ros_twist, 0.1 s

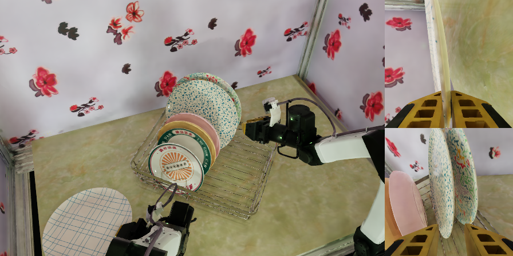R 452 -161 164, 81 52 -25, 43 -83 -34, 25. L 266 293 88, 61 68 -41, -29 -30 -91, 4. Camera -196 262 964, 64 -24 -73, -35 -94 0

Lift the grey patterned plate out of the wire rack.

right_twist: {linear: {x: 0.040, y: 0.025, z: -0.025}, angular: {x: 0.00, y: 0.00, z: 0.00}}
right_gripper: {position: 0.025}
left_twist: {linear: {x: 0.006, y: 0.000, z: -0.031}, angular: {x: 0.08, y: -0.03, z: 0.18}}
left_gripper: {position: 0.000}
